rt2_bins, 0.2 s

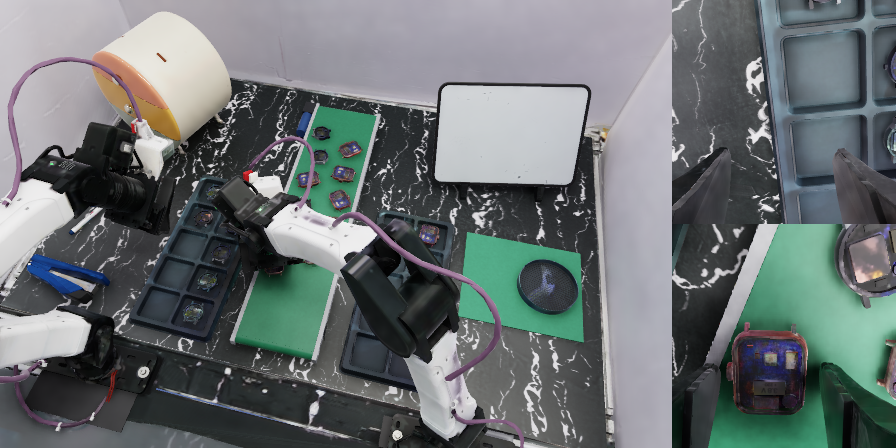R 247 64 50, 44 19 -88, 41 -91 1, 53. L 237 283 118, 52 -5 -85, -10 -99 -1, 53. Camera -192 -159 888, 54 13 -83, 23 -97 0

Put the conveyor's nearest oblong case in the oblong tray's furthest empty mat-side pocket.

0 128 128 128 128 128 128 101 128 128 128 128 129 128 101
